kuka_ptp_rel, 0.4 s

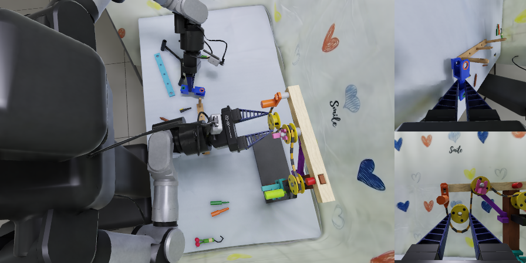R joints -39 -18 69 -104 76 80 -1, 455 6 356, 93 4 36, 5 -100 -1, 45. L joints -39 71 -68 -68 -38 -62 -46, 280 268 51, -6 -71 -70, -26 -66 70, 16. Camera 254 -169 970, 3 27 -96, 99 -12 0

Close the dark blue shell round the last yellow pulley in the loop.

R: PTP_REL {A1 -0.91, A2 -0.24, A3 1.80, A4 2.37, A5 -0.04, A6 1.37, A7 2.75}
R: GRIP(32.0)
L: GRIP(1.9)
